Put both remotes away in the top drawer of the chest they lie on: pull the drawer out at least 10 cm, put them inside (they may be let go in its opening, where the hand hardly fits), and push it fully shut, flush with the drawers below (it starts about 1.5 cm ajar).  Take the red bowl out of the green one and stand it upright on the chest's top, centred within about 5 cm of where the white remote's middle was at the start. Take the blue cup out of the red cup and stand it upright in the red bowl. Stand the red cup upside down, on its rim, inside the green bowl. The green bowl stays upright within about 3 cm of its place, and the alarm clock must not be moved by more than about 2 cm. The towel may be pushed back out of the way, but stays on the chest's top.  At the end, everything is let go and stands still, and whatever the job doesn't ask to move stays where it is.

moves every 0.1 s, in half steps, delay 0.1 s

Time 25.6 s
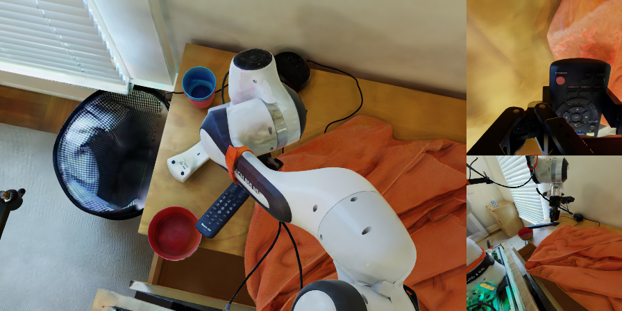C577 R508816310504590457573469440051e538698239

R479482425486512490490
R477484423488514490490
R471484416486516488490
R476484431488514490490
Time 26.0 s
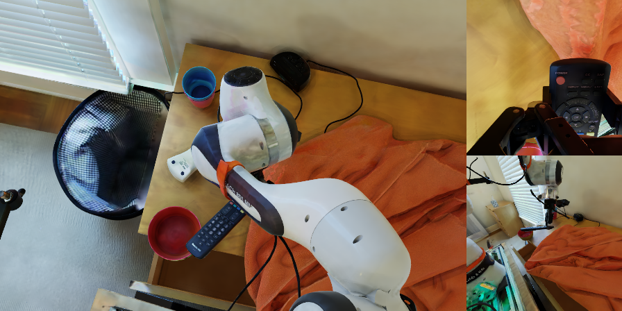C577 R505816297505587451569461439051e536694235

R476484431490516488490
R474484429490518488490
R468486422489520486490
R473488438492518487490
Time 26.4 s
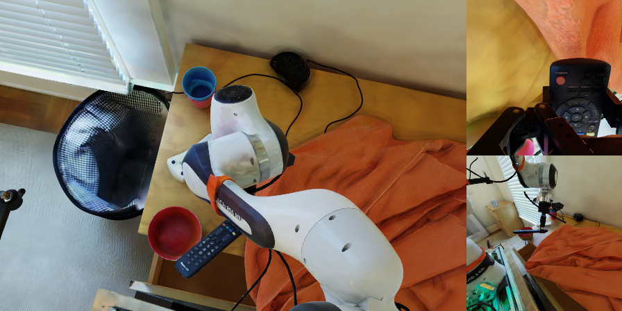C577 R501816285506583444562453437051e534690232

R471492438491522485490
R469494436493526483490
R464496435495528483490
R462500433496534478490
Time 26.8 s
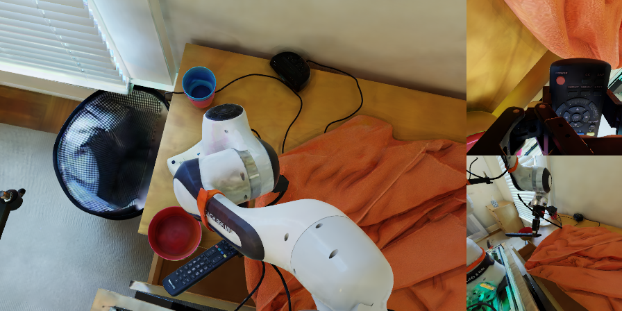C577 R498816272506578438551444435051e531687230

R460504434496540474490
R462508444497546470490
R464512456500548467490
R467514473502548467490
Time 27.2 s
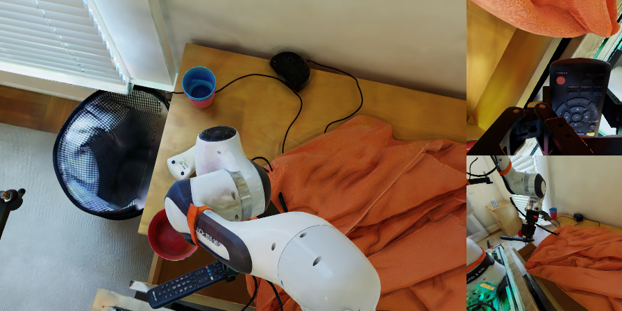C577 R492818260503575434530436429051e527683228

R471514485504548467490
R475516494506548466490
R478520502508548466490
R481526505512546463490
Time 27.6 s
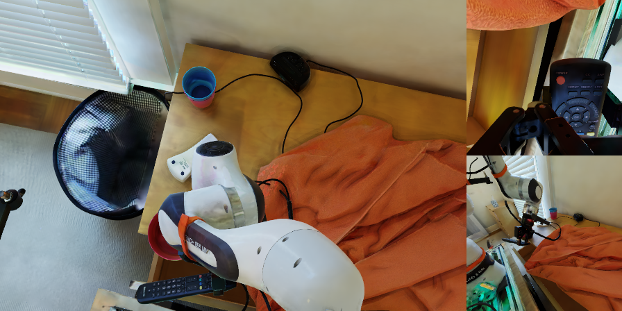C577 R488820254500574433502433426051e522680228

R481530507514544463490
R485538509519540460490
R492544510523536459490
R500552514527526459490
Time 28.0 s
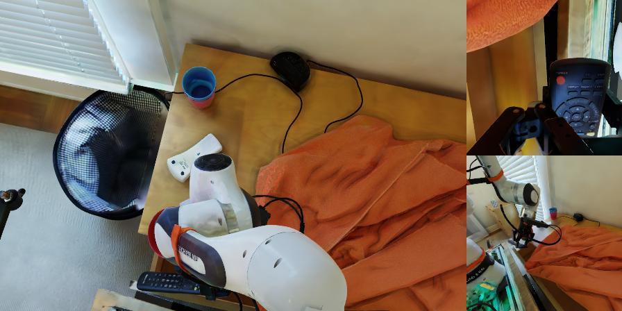C577 R486825252499578438473440425051e517677228

R509552519528516461490
R514546522526508465490
R515538526526500473490
R513532528523496480490
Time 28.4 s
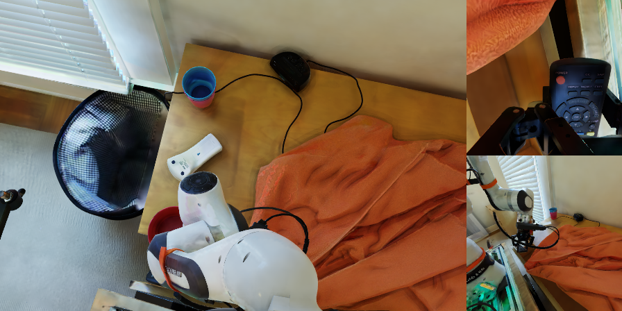C577 R487833250508584446456455423051e509675231

R511528531520494484490
R507524529518494487490
R503522530516494489490
R501520528517494491490
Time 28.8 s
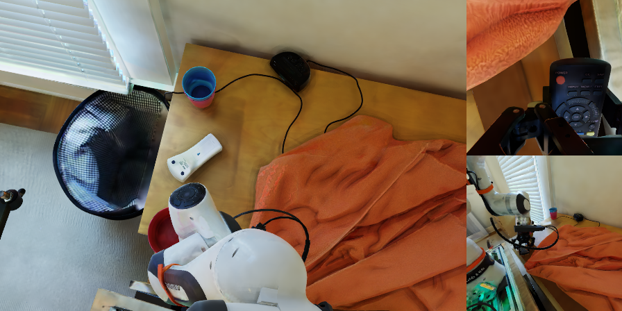C577 R490837251517586453454465419051e507675234

R501520528515494491490
R499518527513496494490e515512518
R494512525510498496514e517512515
R488510524508498501514
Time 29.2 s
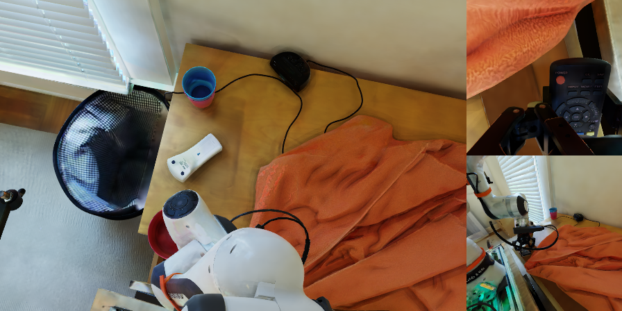C577 R492839251522588457454470416051e506675235

R484508523507500503514
R484508523505500503509
R483508521
R483508519
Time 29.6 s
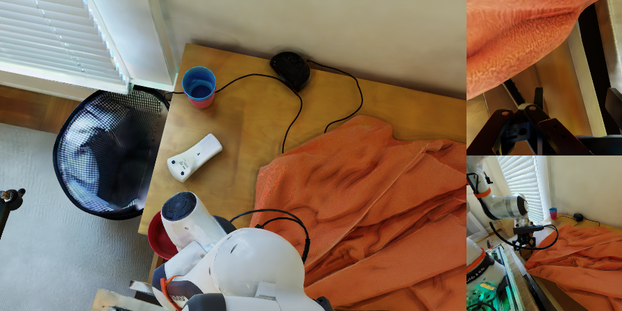C577 R492839252523588459454473416065e506676235

R487506517
R492504514
R497502507
hold
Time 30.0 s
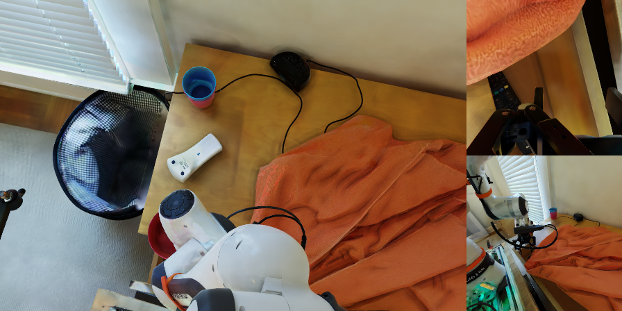C577 R490840254522589460454473415065e508677237

R504498499
R506498497
R506498497
R506498497
R506498497
R506498497
R506498497
R504498499
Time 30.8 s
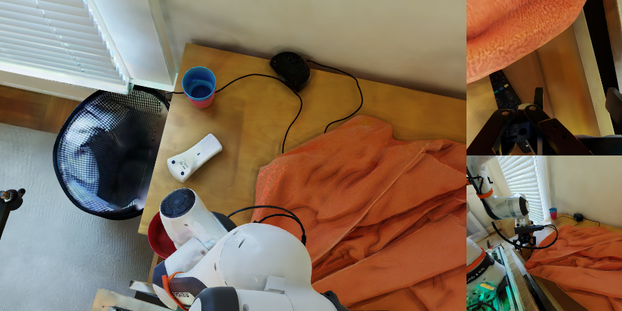C577 R490840254521589460454473415065e509677237

R504498499
hold
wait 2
R498464513487498508500
R494428525474496517500
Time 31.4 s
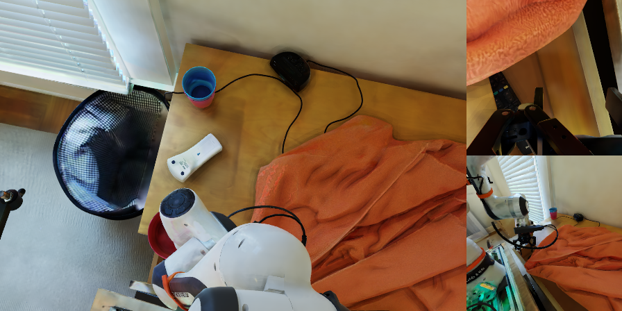C577 R490840254522589459454472416065e509677236

R492404560469488530500
R495394590472478537500
R495412600482474540500
R489430599489474541500
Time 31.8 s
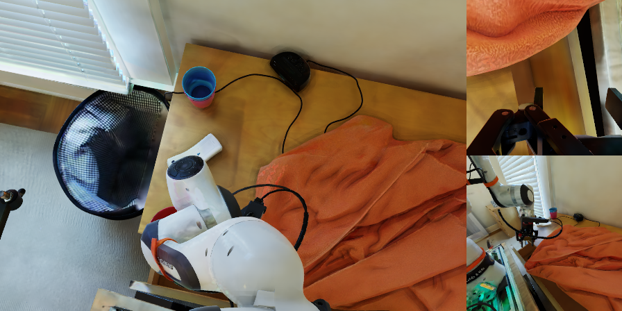C577 R491828262517584449463457418065e507675233

R483446592493476540500
R477458591497476541500
R474466594499476543500
R473472588501478540500
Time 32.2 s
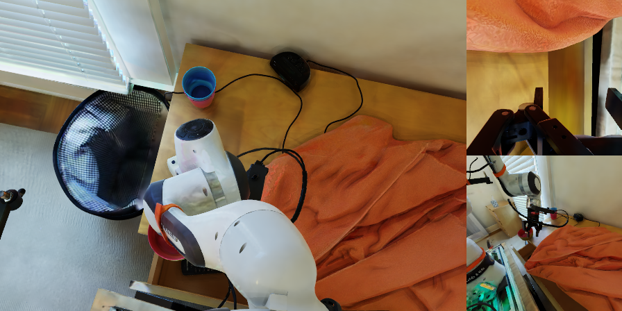C577 R492820275514584448479452415065e509675233

R471478590505474542500e560536520
R472484596507472541500e559538522
R477488581508474535500
R478494585510472535500
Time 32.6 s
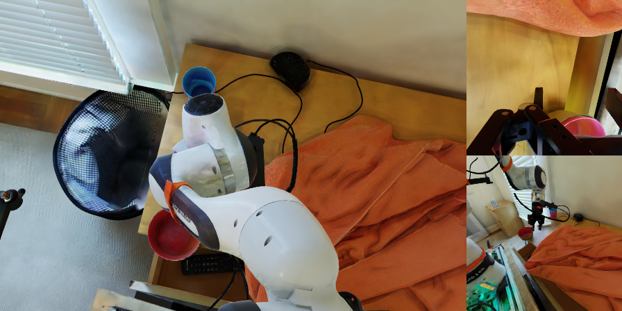C577 R490816289506588453499453412065e516679235

R481498591512468536500
R483502576510474533500
R480506585514472534500
R477512591517470538500
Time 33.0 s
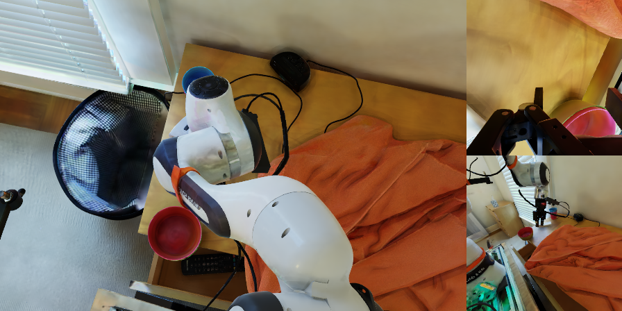C577 R488815300502591459517459410065e520683237

R479512577514476532500
R476516583518474535500
R473518592521470537500
R477516577518476531500
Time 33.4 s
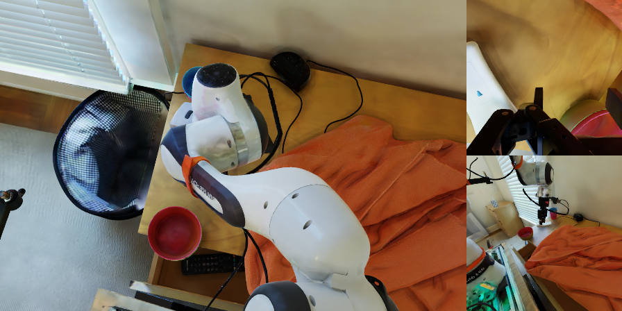C577 R487816310497594465534468411065e525688240

R477516577520476531500
R476518575520478531500
R478516575520478531500
R482514558515484526500
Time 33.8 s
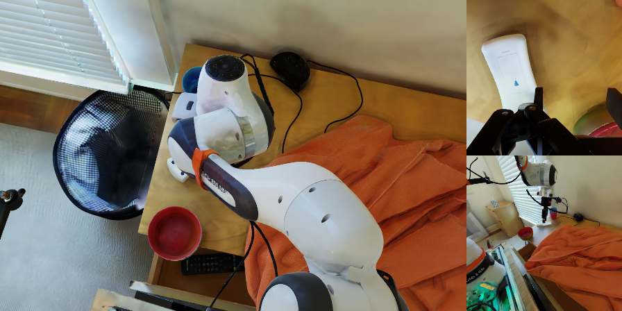C577 R485817319490596472547480414065e530693242

R483514554514486524500
R484512549514486522500
R484512549514486520500
R485510545511488518500
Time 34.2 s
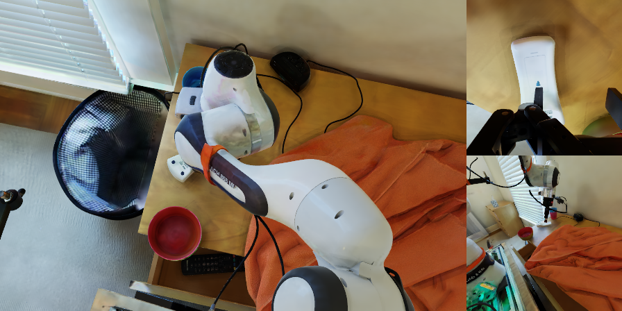C577 R484819325485596476554488417065e534697244

R487510543511490516500
R487510541511492516500
R488508539511492516500
R488508539511492516500
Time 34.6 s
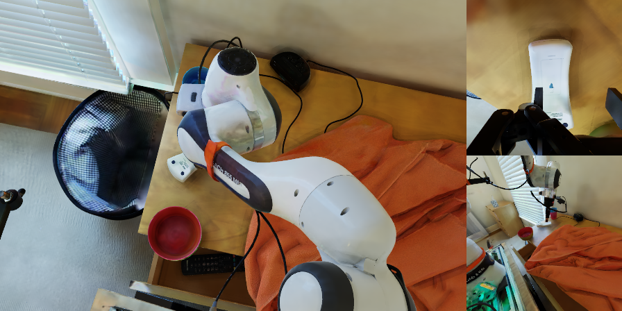C577 R483820328482596478559493419065e535700245

R491508532509494515500
R493506528508496513500
R494506523506498511500
R494504521506498509500
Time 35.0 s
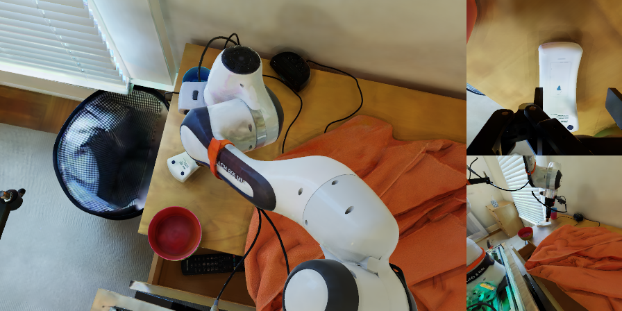C577 R482820330480596480561496421065e536702246

R495502519505498507500
R495502519505498507500
R496502515505498507500
R497502509503500506500
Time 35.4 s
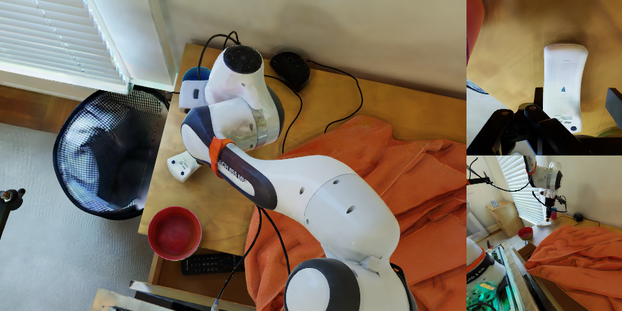C577 R482820332478596481561498421065e537702246

R497502505
hold
hold
hold
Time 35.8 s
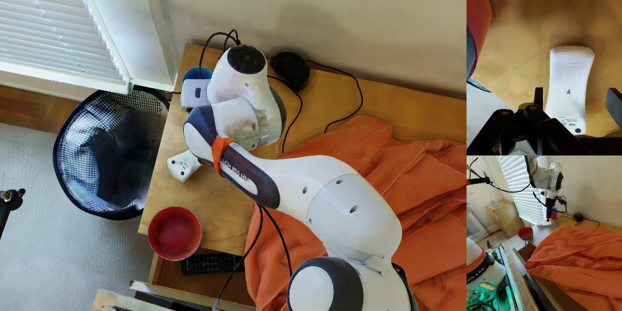C577 R481821333476595482561500421065e538704247

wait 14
R495518493
R490536488500498500500
R487550486
R488550488
R489550494
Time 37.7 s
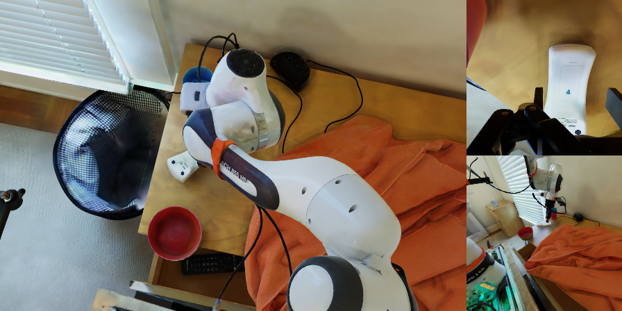C577 R481823331476595481562500421065e538704247

R487546498
R488544500
R488542500
R488540500
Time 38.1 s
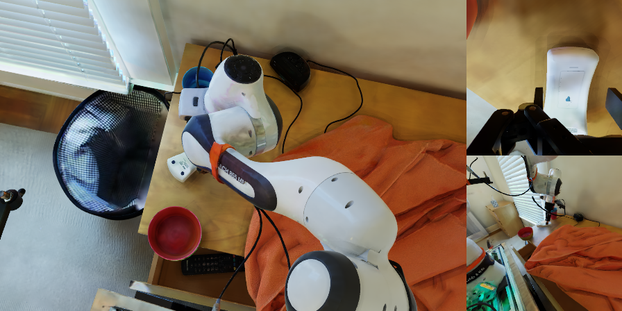C577 R480827330476595481562500422065e537705248

R488540500
R487540498
R487538498
R488532500
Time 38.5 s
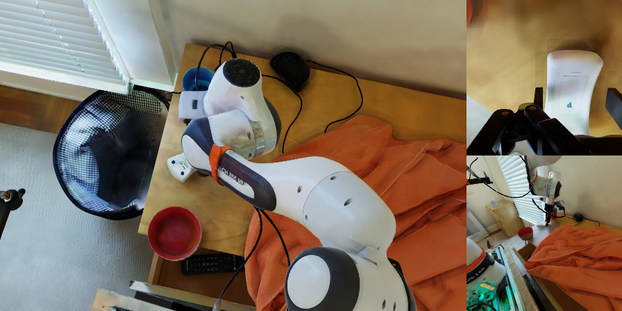C577 R479830330476595481562500422065e538706249

R488528502
R490524504
R492522503
R492520503
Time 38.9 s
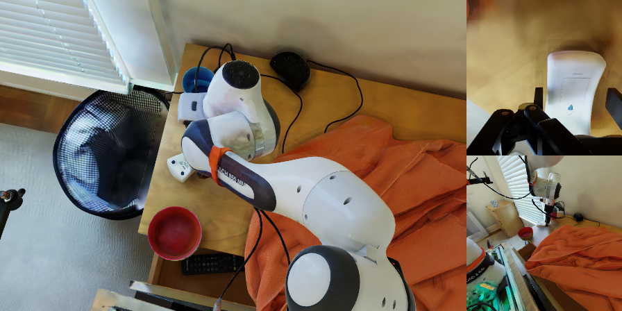C577 R479831330476595481562500422065e538707250

R492520503
R492518503
R492514503
R496508503500500500460
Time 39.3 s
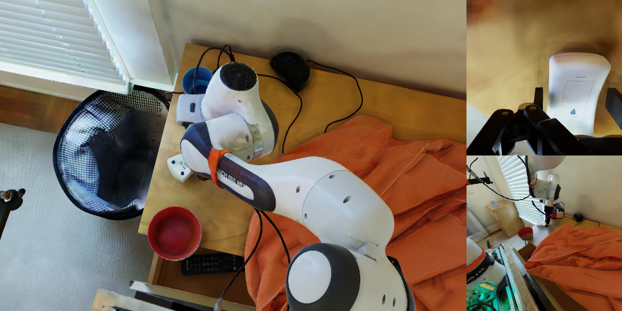C577 R478834329477595482562500422065e538708250

R501502504500500500460
R503498506500500500460
R505496505500498498460
R502496502500498498460
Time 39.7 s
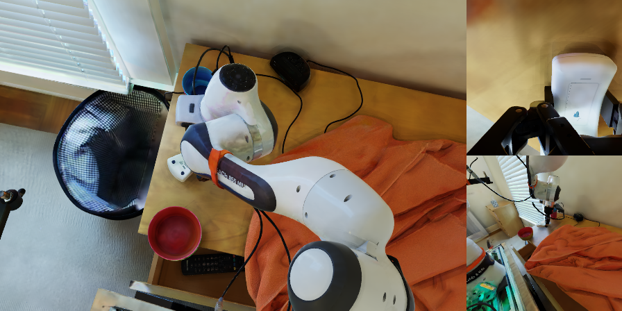C577 R478834330476595482562501422048e538709251

R502496500500498498460
R502498498498498498460
R504498497
R503498495
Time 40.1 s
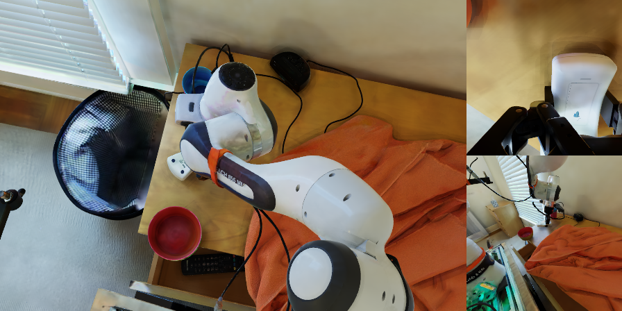C577 R478834330476595482562501422048e538709251

R503498495
R503498495
R502498498
hold
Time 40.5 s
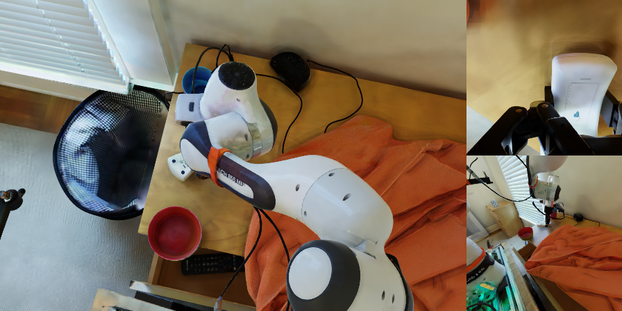C577 R478834330477595481562500422048e538709251

hold
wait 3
R493456485491504497490
R487412470483508495490
R487384439474512490490
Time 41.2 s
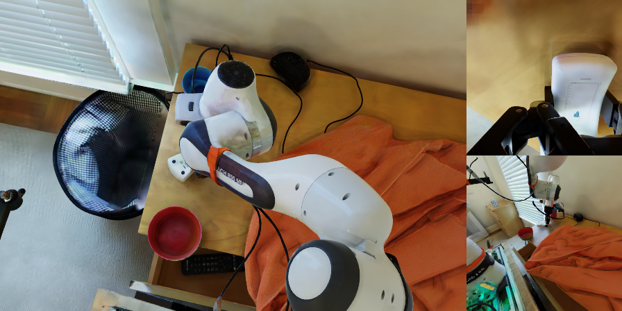C577 R477833329477595479562498422048e538708251

R497372411467516485490
R511398397469516483490
R519426387471516483490
R523450386473516484490
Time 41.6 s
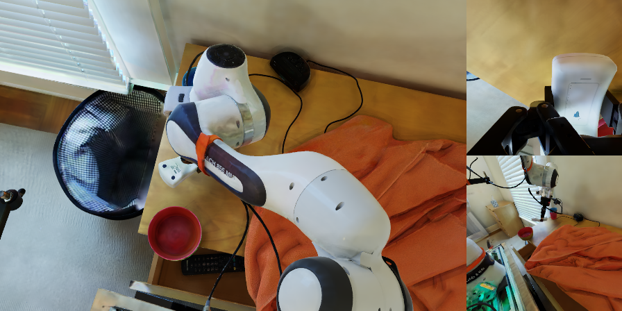C577 R475816320480592466558483420048e534700247

R518470414480512489490
R518476414482512491490
R515478410480514491490
R517474398478514492490
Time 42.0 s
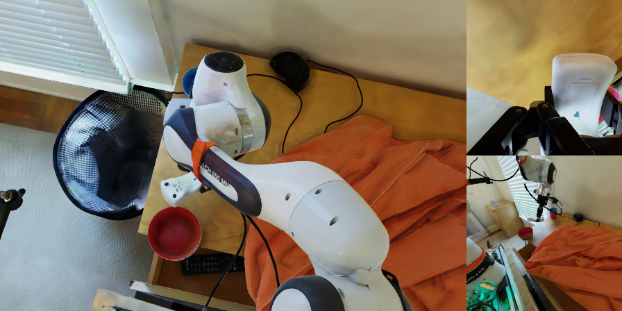C577 R478811307483588456554471421048e532694241

R515480420484512493490e480460457
R516482418484512491490e476458457
R519484411482512489490
R521482399480514487490
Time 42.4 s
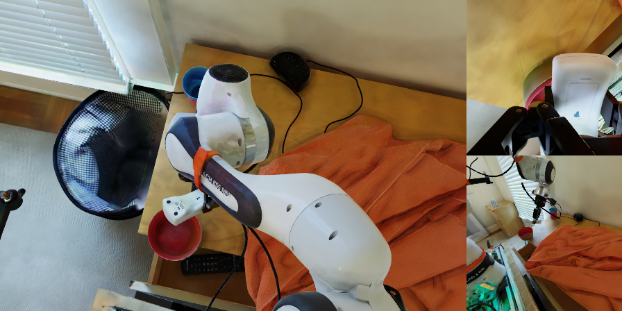C577 R480809296483584449549462422048e531690236

R517486420484512489490
R518488418483514487490
R520490413483514485490
R519488401479516483490
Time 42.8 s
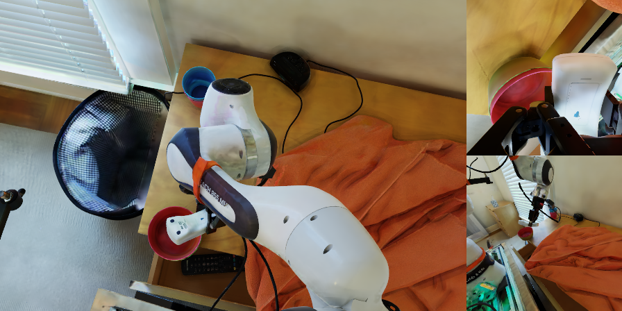C577 R482807285485580442544453424047e529686232

R515492422485514486490
R516496418484518480490
R518500414482520477490
R518500416482520477490
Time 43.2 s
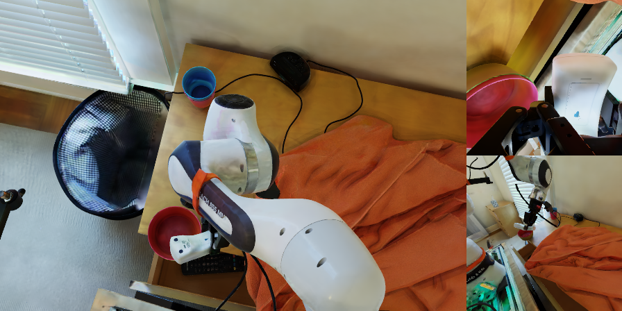C577 R485807273486575436535443426047e527683228

R518506416483524471490
R518512418484526464490
R518520426485530458490
R517528436488530453490
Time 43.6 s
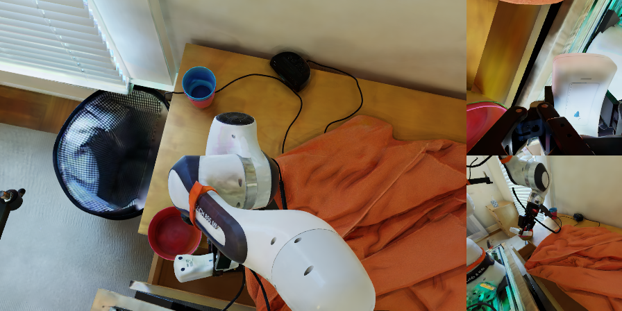C577 R487807263488571431522434428047e524680225

R515536455491530451490
R513544467495530450490
R509550480499530449490
R508552486501528449490
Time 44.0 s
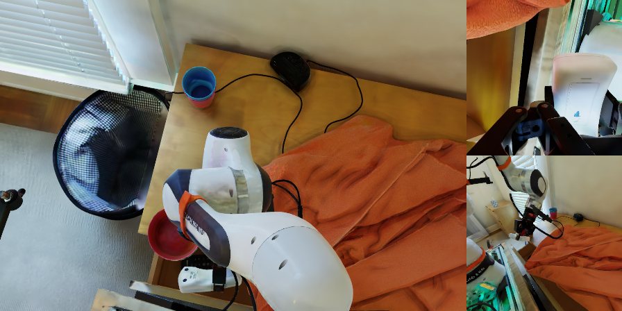C577 R489812255495568427494427432047e517677228

R510558490505528448490
R513562492509524448490
R515570491517522448490
R515576491522520452490
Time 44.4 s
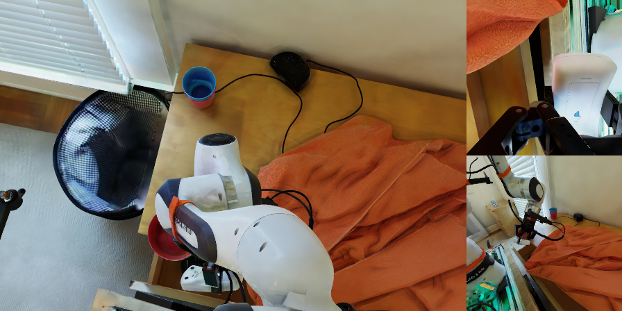C577 R490818254501569427470431434047e513677233

R512576490527514457490
R510570490528510463490
R508560490525508469490
R505544491519506479490
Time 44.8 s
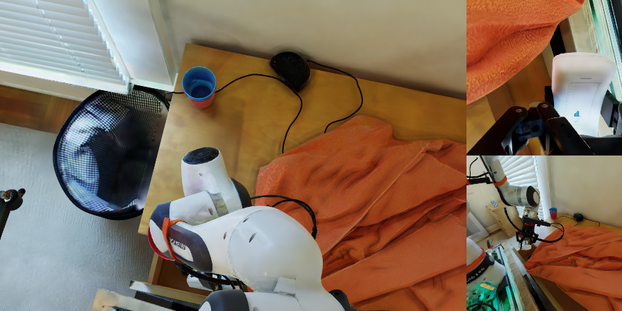C577 R492828254513575436450449430047e511678237

R505536493518502485490
R503534495518500489490
R503532495519500491490
R503530493519500491490
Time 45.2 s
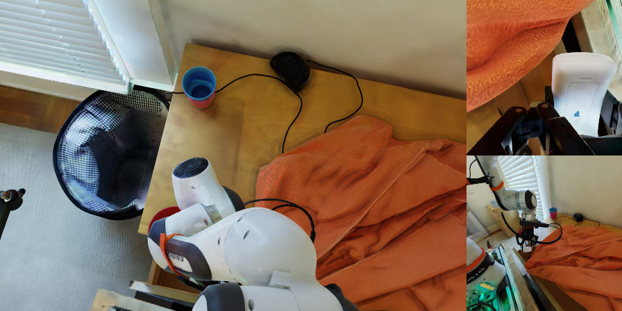C577 R493833254518578441446457427047e510678238

R503528491517500491490
R503528491517498491490
R501526492515498491490
R499520492513500494514
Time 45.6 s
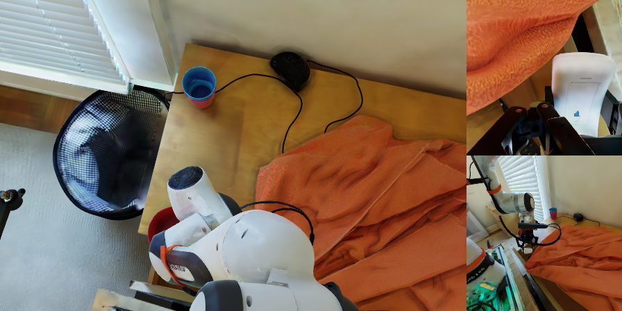C577 R493836255522582447445465424047e510679239

R496514490510500496514
R496510490506502499514
R496508490506502499509
R499508492
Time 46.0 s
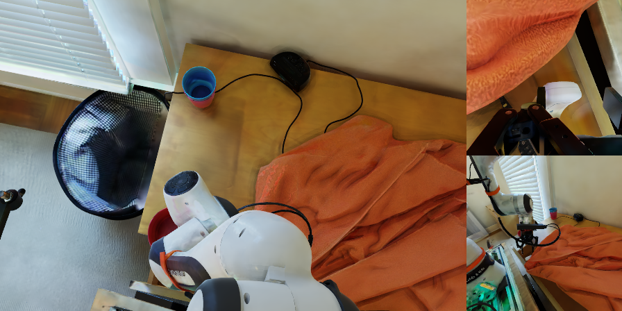C577 R493838255524583449445468423061e509679240

R497508492
R498506490
R499504492
hold
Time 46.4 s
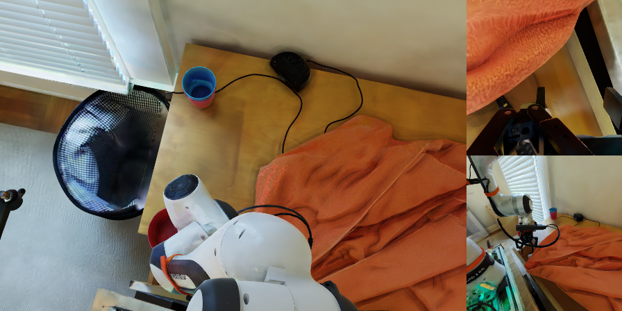C577 R493838254524584450444470423061e509679240

hold
hold
hold
hold
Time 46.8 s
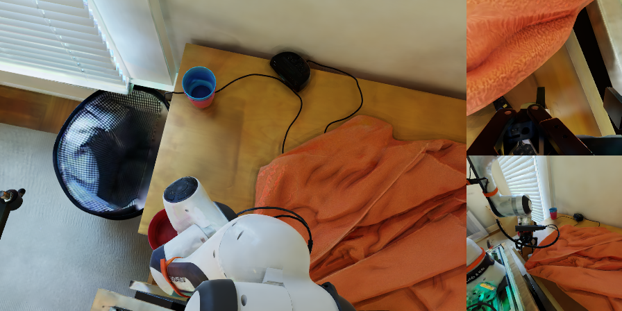C577 R493839253524584451444471422061e508678239

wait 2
R484454503486500498500
R470406505471500497500
R440374506461492497500
R420360510459484497500
R409382504465480498500
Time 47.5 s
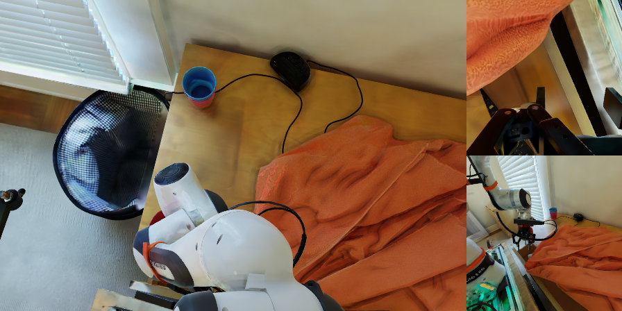C577 R488828253525577442444463426061e504676238

R406408498470478501500
R406430494472478505500
R424448493477486506500
R415460492479486510500e502518536
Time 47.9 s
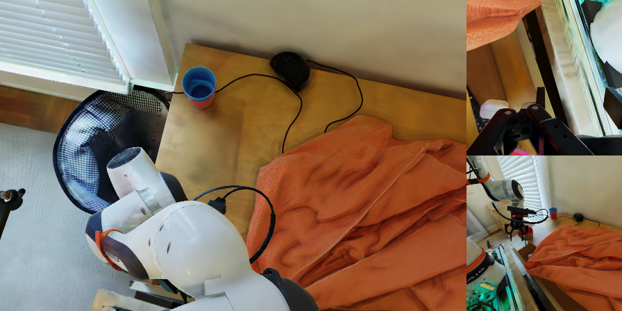C577 R476816254535569437451457424061e496674238

R405466492482486511500e506524546
R393468490482482511500
R409472489483486509500
R407488492490488510500
